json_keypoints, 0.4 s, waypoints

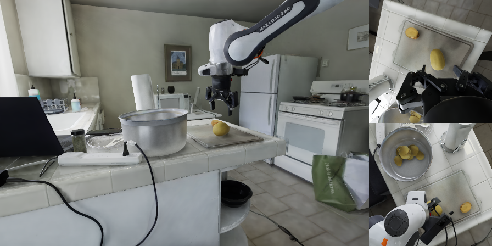R 654 1 114, 14 -25 -96, -98 8 -17, 87. Camera 219 692 243, 67 -71 -21, -73 -68 -3
{"arm": {"points": [637.0, 31.7, 229.1, 707.0, -2.9, 123.4, 601.6, 5.5, 105.3]}}

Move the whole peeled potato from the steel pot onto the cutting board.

{"arm": {"points": [614.7, 34.9, 259.1, 684.6, 3.8, 152.2, 578.8, 11.6, 134.8]}}
